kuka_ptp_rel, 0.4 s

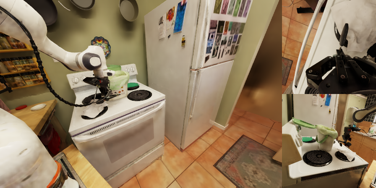R joints 4 -15 15 -140 7 126 18, 416 160 96, -4 3 -100, 7 100 3, 7. Camera 83 -403 392, 73 54 -43, 56 -82 -9

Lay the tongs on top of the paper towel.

PTP_REL {A1 5.98, A2 -7.09, A3 5.69, A4 -7.86, A5 3.60, A6 0.74, A7 4.66}
GRIP(0.2)
